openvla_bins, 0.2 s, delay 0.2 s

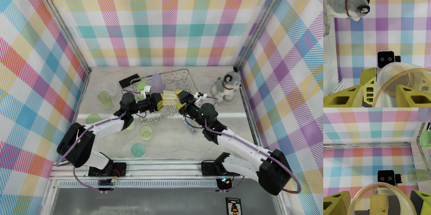R 75 -51 804, -66 -64 40, 2 52 86, 58. L 15 -38 829, 95 -26 15, -1 -50 -86, 31. Camera 960, -1 -50 -86

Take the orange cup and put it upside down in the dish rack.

128 128 128 128 128 128 50 108 136 134 120 122 133 87
